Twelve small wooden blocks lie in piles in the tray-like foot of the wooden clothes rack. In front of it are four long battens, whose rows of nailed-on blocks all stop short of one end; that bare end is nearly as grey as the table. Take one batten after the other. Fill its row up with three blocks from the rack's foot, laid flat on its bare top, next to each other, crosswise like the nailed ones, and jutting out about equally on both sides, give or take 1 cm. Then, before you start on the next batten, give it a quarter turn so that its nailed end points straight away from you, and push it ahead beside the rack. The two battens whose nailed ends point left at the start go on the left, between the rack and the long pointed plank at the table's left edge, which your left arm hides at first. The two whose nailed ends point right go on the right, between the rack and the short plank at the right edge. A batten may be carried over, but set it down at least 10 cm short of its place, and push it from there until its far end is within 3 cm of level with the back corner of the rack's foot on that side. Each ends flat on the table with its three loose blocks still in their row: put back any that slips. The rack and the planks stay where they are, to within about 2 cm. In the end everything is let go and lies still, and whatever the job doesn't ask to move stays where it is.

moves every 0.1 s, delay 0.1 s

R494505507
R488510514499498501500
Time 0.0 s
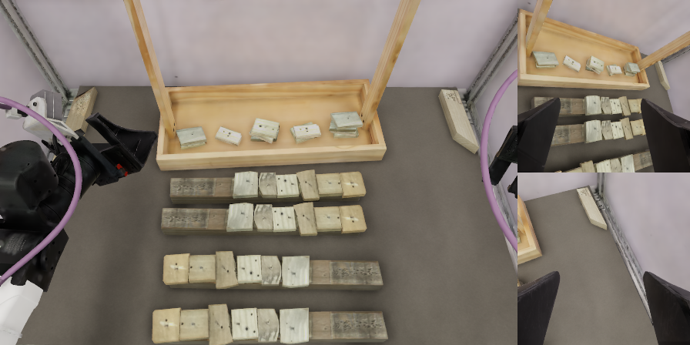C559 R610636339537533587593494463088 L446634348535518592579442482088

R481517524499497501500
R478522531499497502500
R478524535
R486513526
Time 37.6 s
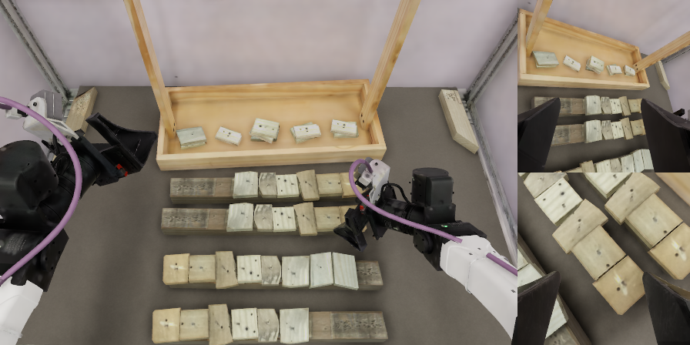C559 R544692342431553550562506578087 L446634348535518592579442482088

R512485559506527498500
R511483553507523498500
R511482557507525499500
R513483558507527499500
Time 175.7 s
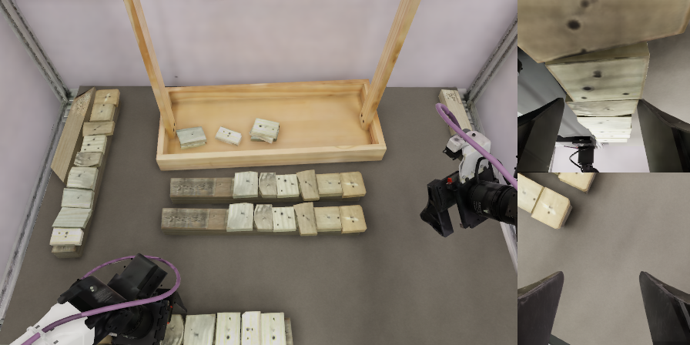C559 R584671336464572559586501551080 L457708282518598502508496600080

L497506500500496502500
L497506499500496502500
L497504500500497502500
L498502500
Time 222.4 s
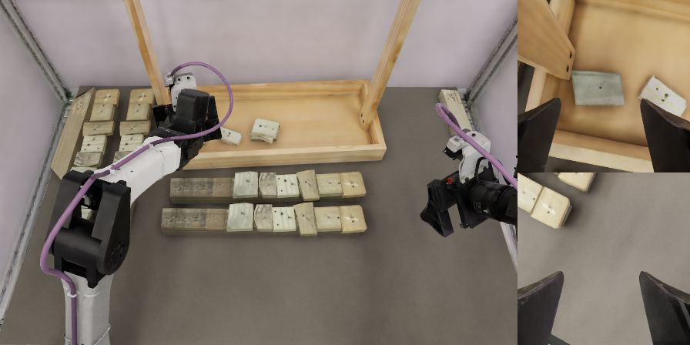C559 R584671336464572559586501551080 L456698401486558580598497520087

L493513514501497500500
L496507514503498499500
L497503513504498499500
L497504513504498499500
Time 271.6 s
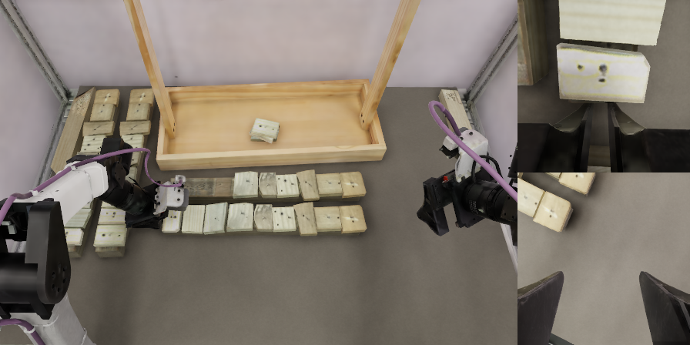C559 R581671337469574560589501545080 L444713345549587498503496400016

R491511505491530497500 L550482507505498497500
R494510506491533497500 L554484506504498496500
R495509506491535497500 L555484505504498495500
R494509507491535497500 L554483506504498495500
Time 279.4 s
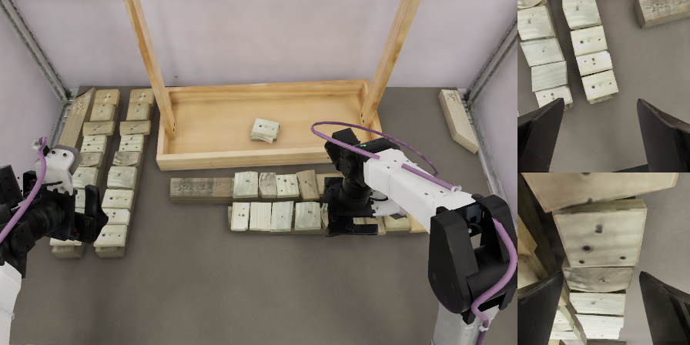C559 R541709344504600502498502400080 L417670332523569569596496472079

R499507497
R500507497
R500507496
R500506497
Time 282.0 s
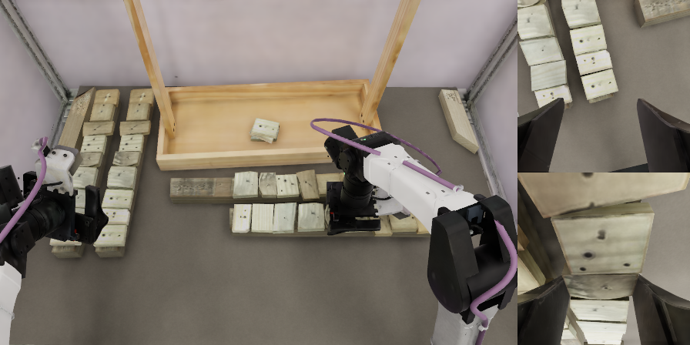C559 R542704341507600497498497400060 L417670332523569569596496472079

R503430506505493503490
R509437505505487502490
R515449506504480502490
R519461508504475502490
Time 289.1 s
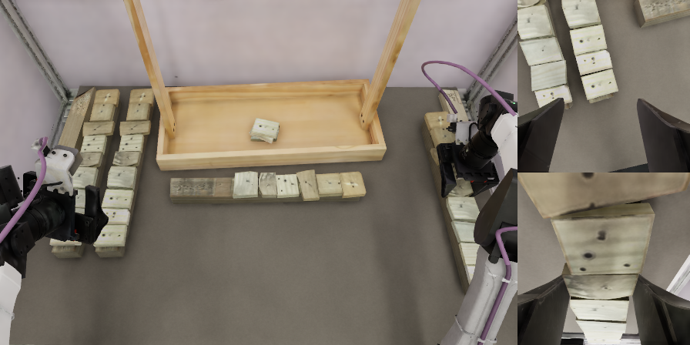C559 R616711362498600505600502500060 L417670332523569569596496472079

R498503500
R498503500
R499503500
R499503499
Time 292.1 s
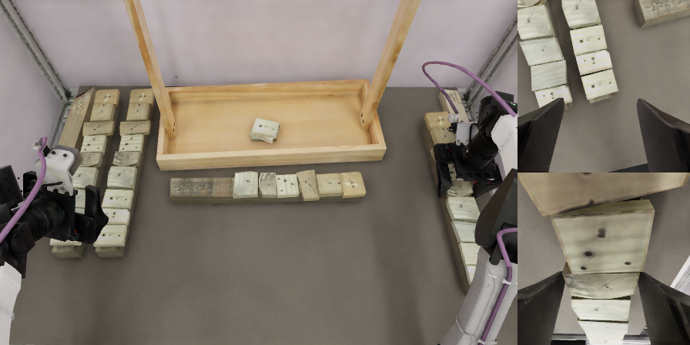C559 R616711362498600505600502499076 L417670332523569569596496472079

R501478506506499498500
R501470505506499498500
R501462505506499498500
R501445501507499498500
R501432496508499498500
R500436483509498498460
R501445474510498498460
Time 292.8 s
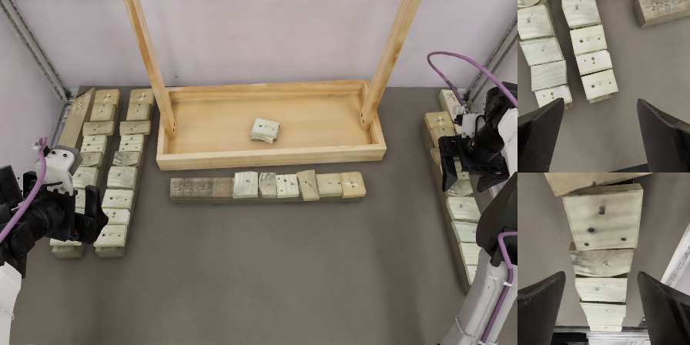C559 R616699362499600509600501499066 L417670332523569569596496472079

R501462465510497499460
R503477465511497499478
R506489468513497499483
R507493471514497499493
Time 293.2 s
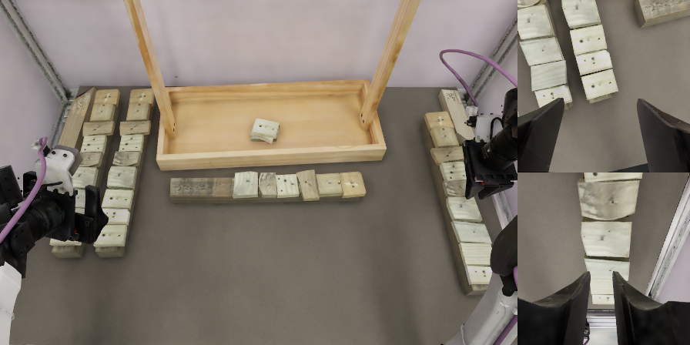C559 R615691349500599512600501499020 L417670332523569569596496472079

R506493472517496498500
R506492472519495498500
R506492484516495498500
R506491484517495497500
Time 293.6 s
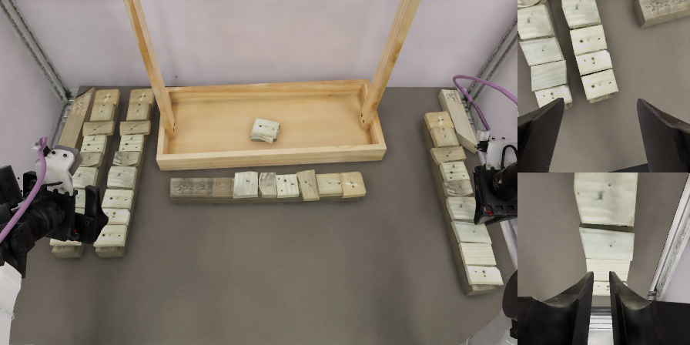C559 R615691334499598521600501500017 L417670332523569569596496472079

R506494482517494497500
R503500479513495499500
R505495474514495498500
R506494477516494497500
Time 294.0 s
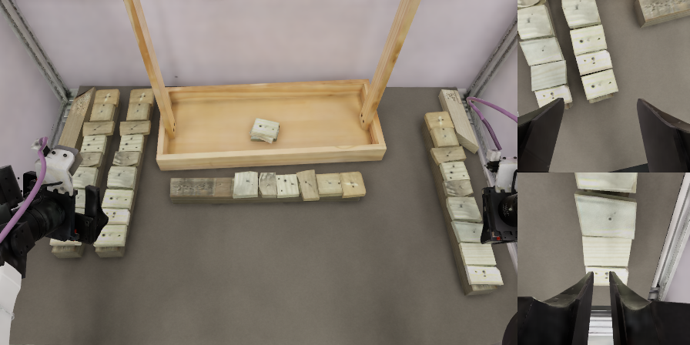C559 R615691326500596528600500501017 L417670332523569569596496472079

R503498476514494498500
R503497472515494498500
R503497473516493498500
R502501471515493498500
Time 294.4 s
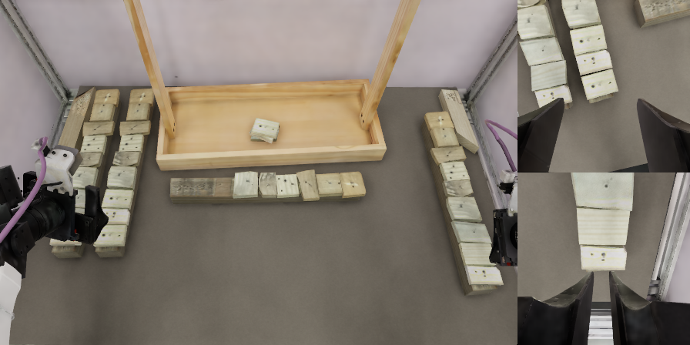C559 R616691315500593537600499501017 L417670332523569569596496472079

R501509472512493500500
R499518476511492501500
R499527476509491503500
R498533483509492502500
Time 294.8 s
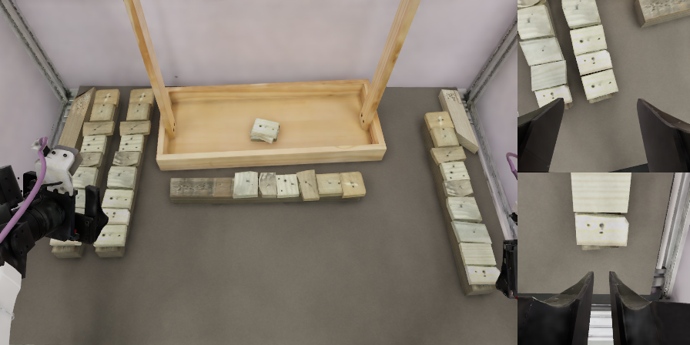C559 R616696302498590544600502501017 L417670332523569569596496472079

R500530493509492500500
R501521503509492497500
R504517508509494496500
R505516510508495496500
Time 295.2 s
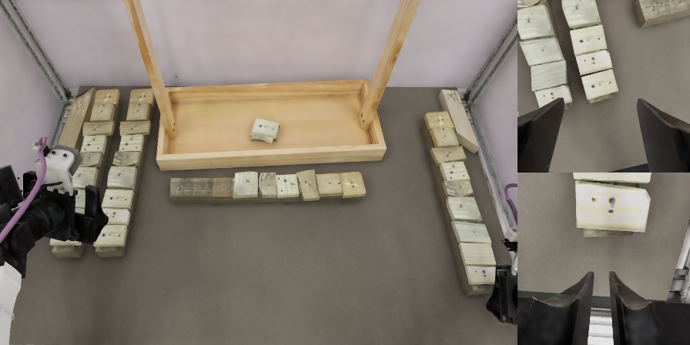C559 R615703298494589545600504505017 L417670332523569569596496472079

R504519508507497498500
R503518508506497499500
R503514508505497499500
R503511508505497498500
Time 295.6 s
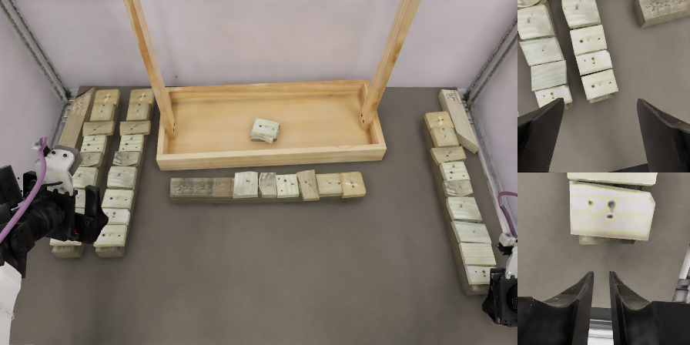C559 R616709298494588547600503506017 L417670332523569569596496472079

R503510507505498498500
R501511506505498498500
R500512505505498499500
R500510505505498499500
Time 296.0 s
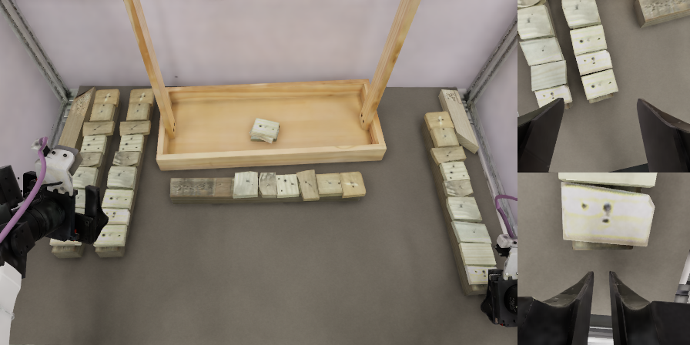C559 R616711298496588548600502506017 L417670332523569569596496472079

R501507505504498500500
R500504506504498500500
R500503505504498500500
R500501505505498499500
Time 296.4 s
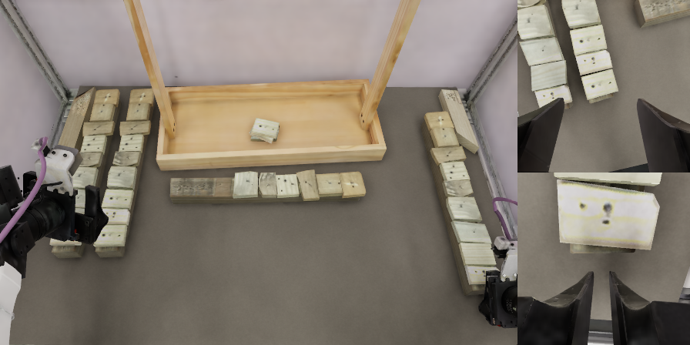C559 R616713299495588548600502506017 L417670332523569569596496472079

R500501505504498499500
R499501504504498500500
R500500503503498500500
hold
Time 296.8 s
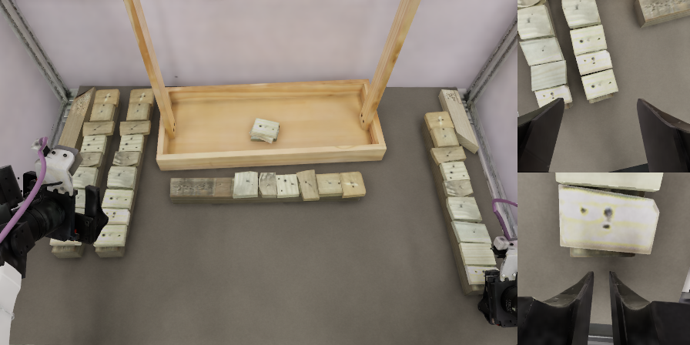C559 R616713300495586550600501507017 L417670332523569569596496472079

hold
hold
R499501499
hold
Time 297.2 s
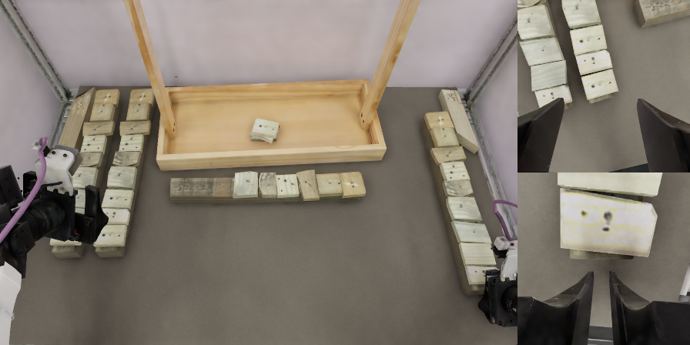C559 R616713300495586552600501509017 L417670332523569569596496472079

hold
R500498504500501499500
R501495509
R502493516501501498500
R503491522501501497500
R506489528502502496500
R510487532502503495500
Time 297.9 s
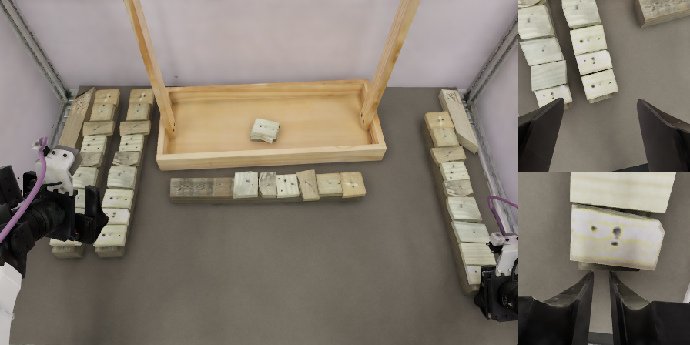C559 R614713304493585552599502511017 L417670332523569569596496472079

R513487535502504495500
R514487540504503495500
R515487543504503495500
R515487544505503495500
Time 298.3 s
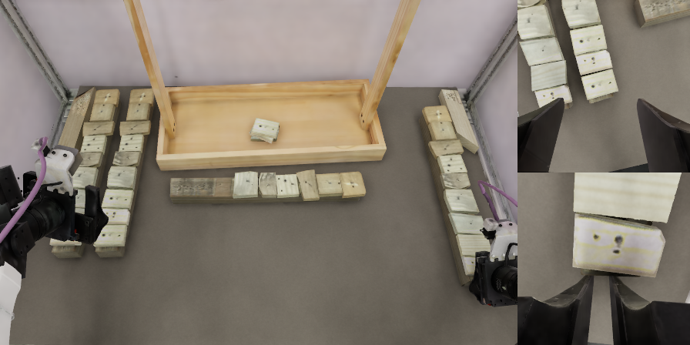C559 R614713311492586550599502511017 L417670332523569569596496472079

R515486546505503495500
R515485547506503495500
R514485547506503495500
R514485547507503495500
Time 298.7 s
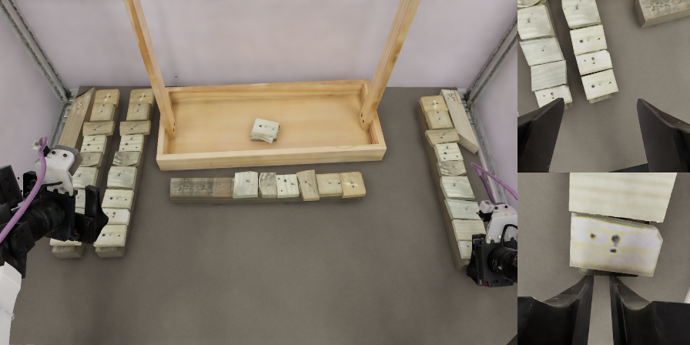C559 R615713320492587549599503511017 L417670332523569569596496472079

R514485547507503495500
R513485546507503495500
R513485539506503494500
R512485536506503494500
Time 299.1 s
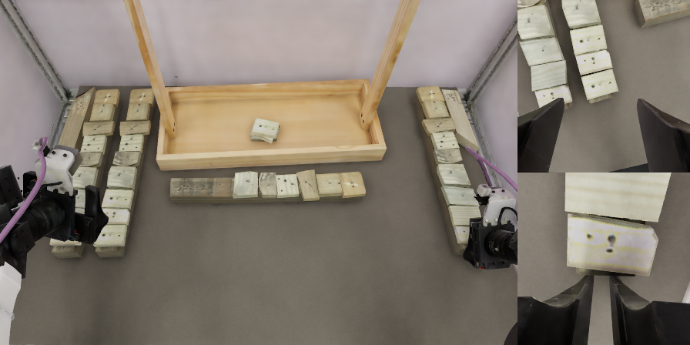C559 R615712328492587549599503510017 L417670332523569569596496472079

R512485533506503494500
R511486529506503495500
R510489522505502496500
R509492515504502496500
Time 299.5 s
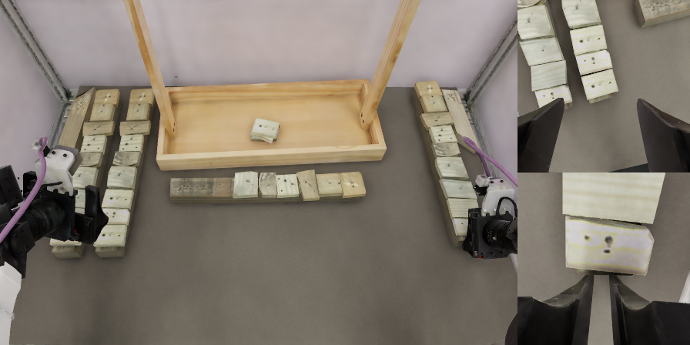C559 R616712332493587550600503509017 L417670332523569569596496472079

R508494512504501496500
R507496510503501497500
R507498508503501497500
R506501506502502498500
R506500506502502498500
R505500506502501498500
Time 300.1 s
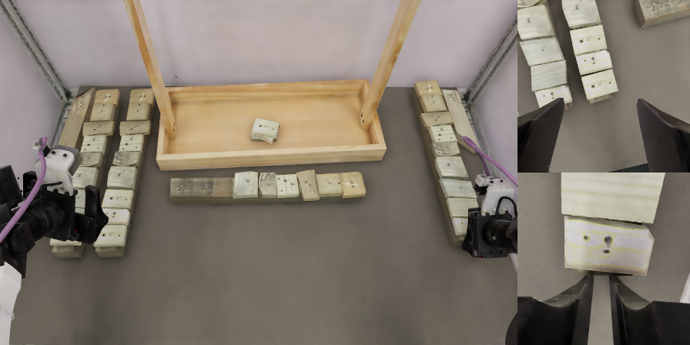C559 R616712332493587549600503509017 L417670332523569569596496472079

R505499507502501498500
R504498507502501498500
R504498507502501498500
R504497507502501498500
R505497507502501497500
R505498506502501497500
R506497506502501498500
R505497505502501498500
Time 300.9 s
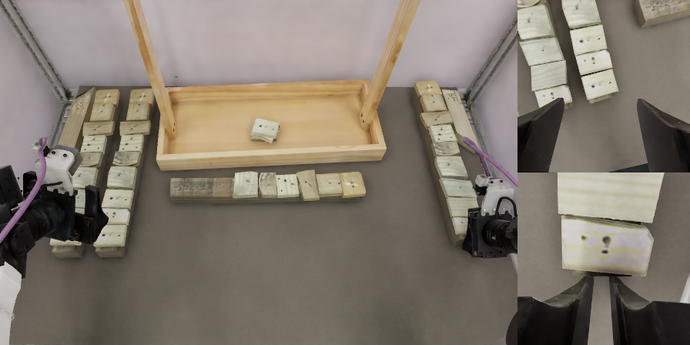C559 R616713332494587550600502509017 L417670332523569569596496472079

R504497504
R503497503
R502498502
R502498502
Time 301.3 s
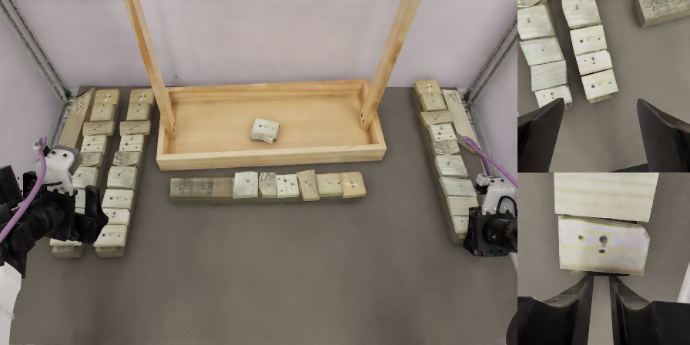C559 R617713333495586550600502508017 L417670332523569569596496472079

R501498501
R501498501
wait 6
R501495495 L508501507500500500506
R500492489 L517502514501499500506
R500486481 L526504523
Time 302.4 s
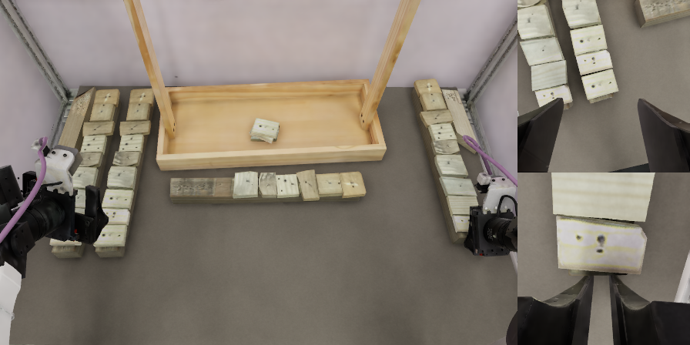C559 R618712333496586551600501508017 L418670332522569569596497472085

R499480475 L533506530502499499500
R496478468 L533508534502497499500
R490488471497497503500 L521505528502495499500
R486487475495496505500 L521503529503494499500
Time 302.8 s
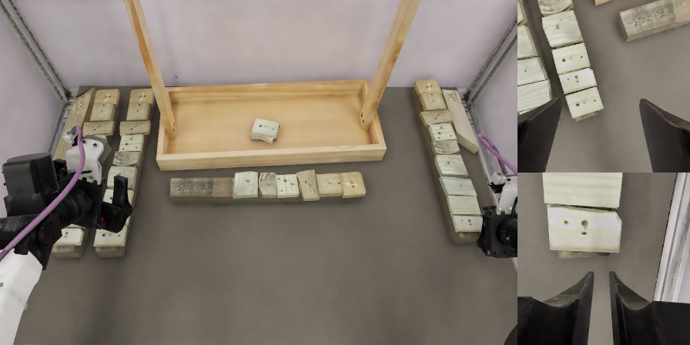C559 R622705330501583555600496505017 L428672339525569568595497468085

R484483479494496506500 L523501531503494499500
R484476481494497506500 L531500536504496500500
R487476484496497505500 L528498532504497499500
R485475487497498505500 L526495533506496499500
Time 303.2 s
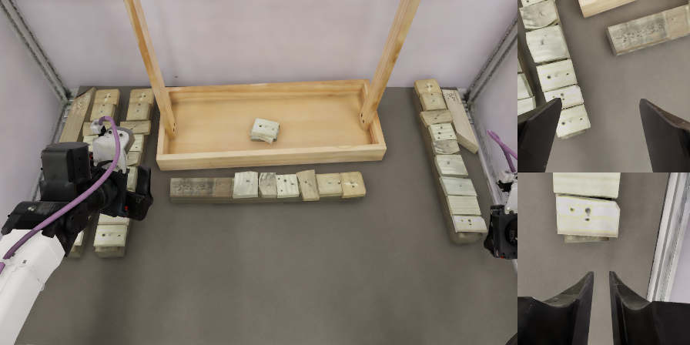C559 R621698328500584555600496506017 L436675346525570567595496469085

R483477487496498506500 L525494535506495499500
R482474489497498506500 L533494539506496499500
R482478490497498506500 L528495533506496499500
R478478496501499507540 L528496532506496499500
